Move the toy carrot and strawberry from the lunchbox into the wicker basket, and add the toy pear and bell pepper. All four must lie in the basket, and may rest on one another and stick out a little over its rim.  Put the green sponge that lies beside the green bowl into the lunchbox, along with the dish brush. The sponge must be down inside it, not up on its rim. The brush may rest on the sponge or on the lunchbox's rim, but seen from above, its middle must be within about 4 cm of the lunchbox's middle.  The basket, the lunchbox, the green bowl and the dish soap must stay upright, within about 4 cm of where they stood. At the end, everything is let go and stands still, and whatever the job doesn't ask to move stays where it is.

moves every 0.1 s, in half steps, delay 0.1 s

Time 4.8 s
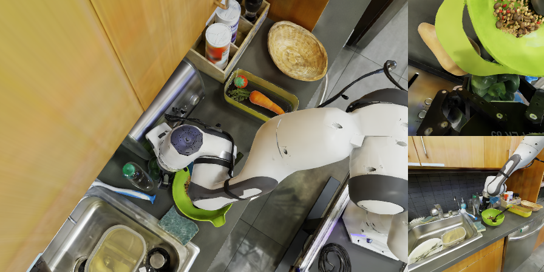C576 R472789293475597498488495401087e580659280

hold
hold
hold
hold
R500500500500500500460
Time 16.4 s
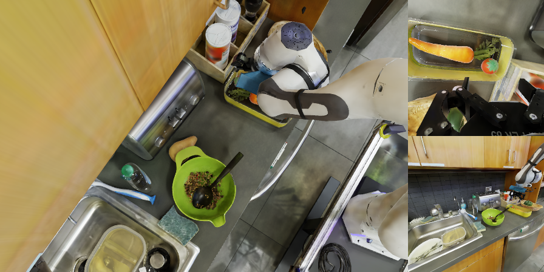C576 R538773362484598515408480533087e610643280

hold
hold
hold
hold
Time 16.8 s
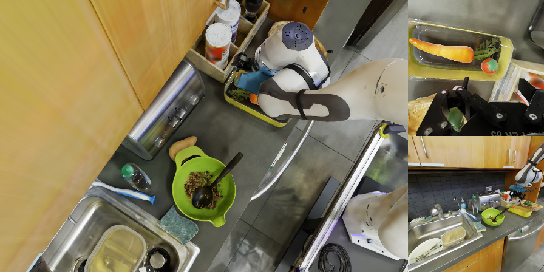C576 R538773362484597515408479533087e611643280

hold
R496516501499492498465
R492530502501486498465
R487550506504480499468
R482566510506476498477
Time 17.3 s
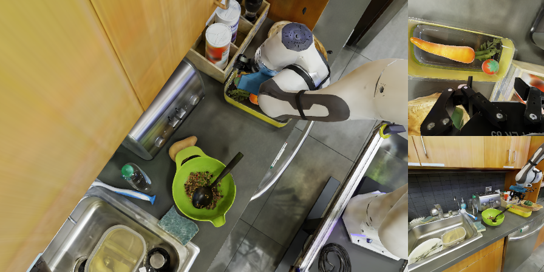C576 R538774362484598515407480530071e610644280

R477580513504480501486
R475584516502484501495
R478578517501490502500
R479568521
